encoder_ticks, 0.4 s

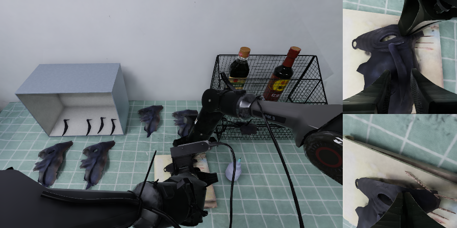R joints 28 123 -89 21 61 -1, 326 -23 46, -19 29 -94, 32 -89 -33, 0. L joints -67 106 -58 49 36 -112, 249 -13 72, 53 -10 -84, 9 -98 17, 20. Camera 26 38 561, 69 -2 -72, -2 -100 1
2366,3450,1036,2288,2742,2035,0,1285,3250,1384,2600,2459,770,20

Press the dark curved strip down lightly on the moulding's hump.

2367,3453,1037,2285,2742,2033,0,1283,3239,1374,2595,2465,780,22
